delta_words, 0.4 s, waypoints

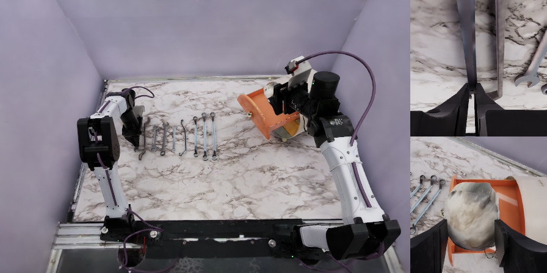R 216 614 527, -39 34 85, 89 -8 44, 54. L -323 926 542, 2 100 0, 100 -2 1, 10. Camera 954, -2 85 52, 100 3 0

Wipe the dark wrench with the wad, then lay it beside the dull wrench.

R right 25 down 15 away 30 tipnear 8 ccw 1 close 6 L left 8 down 10 near 1 ccw 1 tipleft 1 close 10
